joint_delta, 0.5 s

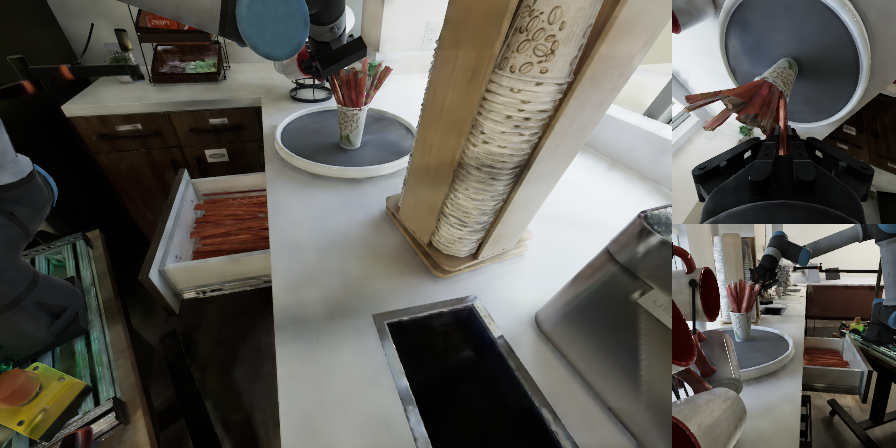R joints -201 -73 93 -131 -50 89, 715 35 223, 49 50 -71, -87 33 -37, 10. Camera 271 -527 403, 47 56 -68, 78 -63 2

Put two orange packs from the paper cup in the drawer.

R500490499507500500490
